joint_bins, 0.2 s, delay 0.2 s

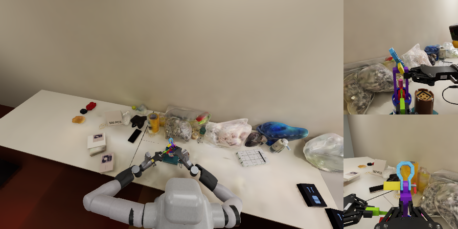R joints 17 34 -49 -111 33 4 -15, 476 42 243, 78 62 -1, 62 -78 0, 10. L joints -44 72 85 -108 -61 -27 -9, 437 120 205, 62 -77 -10, -78 -63 0, 10. Camera -42 72 1269, 65 -1 -76, 0 -100 2

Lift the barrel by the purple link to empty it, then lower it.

128 128 128 128 128 128 128 1 128 128 128 128 128 128 128 0
